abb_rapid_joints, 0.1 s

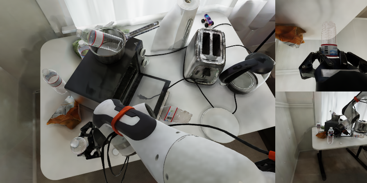R joints 27 26 6 -119 92 135 -137, 467 475 120, -5 86 -51, -100 -5 1, 61. Camera 322 268 856, 40 -10 -91, -26 -97 0
MoveAbsJ [27.3,26.3,6.3,-118.6,91.6,135.3,-137.0], vmax, fine, tool0;
g_MoveTo 60.9;

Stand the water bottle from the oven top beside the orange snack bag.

MoveAbsJ [27.8,25.9,6.9,-118.4,94.6,137.0,-138.1], vmax, fine, tool0;
g_MoveTo 20.5;
